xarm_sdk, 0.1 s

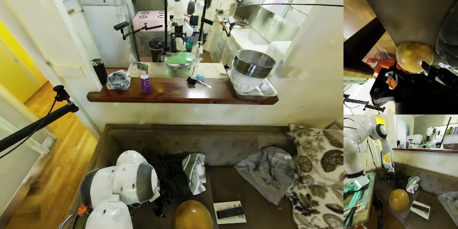R 310 83 -113, -18 -70 -69, 93 11 -35, 81. Camera 225 -2 967, 56 35 -75, 53 -85 0
arm.set_servo_cartesian([309.9, 83.4, -113.5, -152.9, 38.8, 114.4])
arm.set_gripper_position(819)

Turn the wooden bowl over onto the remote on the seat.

arm.set_servo_cartesian([285.3, 67.2, -137.9, -146.9, 31.4, 124.4])
arm.set_gripper_position(524)
